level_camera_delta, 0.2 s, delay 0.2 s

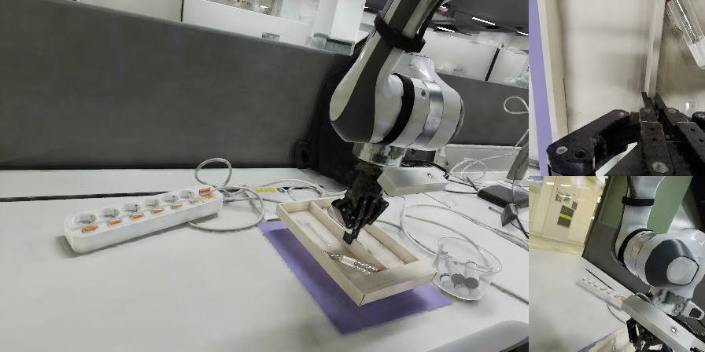R 231 324 567, 0 100 2, -89 1 -46, 5. Camera 382, 6 37 93, 98 -17 0

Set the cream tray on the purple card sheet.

R501519504498501500495
